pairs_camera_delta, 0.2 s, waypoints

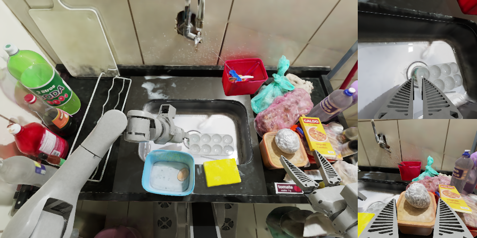R 383 121 604, -14 -63 76, 99 -14 7, 101. L 24 75 825, 40 17 90, 91 2 -41, 21. Camera 735, -1 -44 -90

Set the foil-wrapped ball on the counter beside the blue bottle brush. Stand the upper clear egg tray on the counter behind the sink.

R: position x=+0 y=+0 z=+0 rotation rx=+0.0 ry=+0.0 rz=+0.1 grip=+1 | L: position x=+3 y=+2 z=+9 rotation rx=+0.1 ry=+0.0 rz=-0.2
